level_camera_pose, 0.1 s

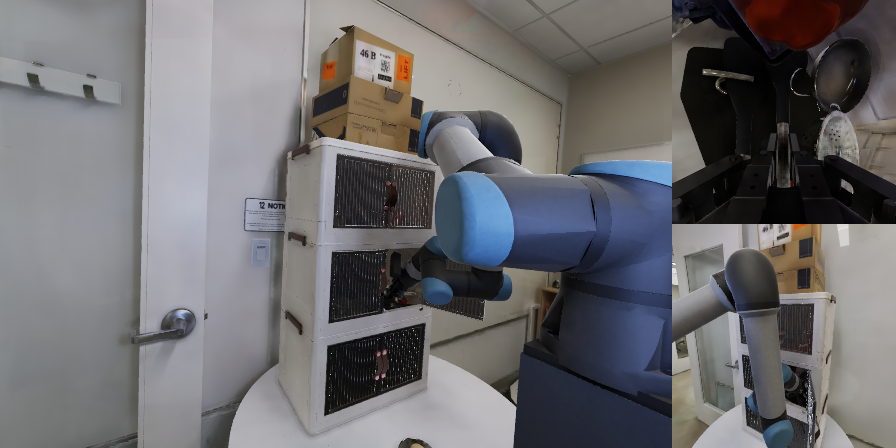R 215 286 973, -34 69 64, 16 -63 76, 9. Camera 626, 0 4 100, 100 -5 0
R554571493466569564516437576009

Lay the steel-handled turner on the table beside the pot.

R555568486471565570510429570000
